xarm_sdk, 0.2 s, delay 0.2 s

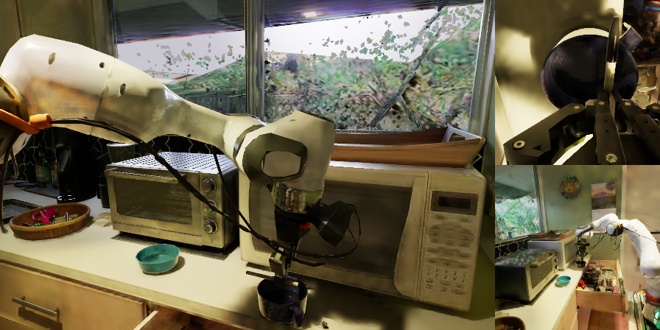R 600 -386 83, 2 18 -98, -100 -6 -4, 7. Camera 52 -625 438, 85 49 -19, 50 -87 -1
arm.set_servo_cartesian([600.5, -386.3, 83.0, -177.9, 10.4, -86.1])
arm.set_gripper_position(64)

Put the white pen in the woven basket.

arm.set_servo_cartesian([599.2, -385.8, 86.8, -178.2, 10.3, -86.3])
arm.set_gripper_position(3)
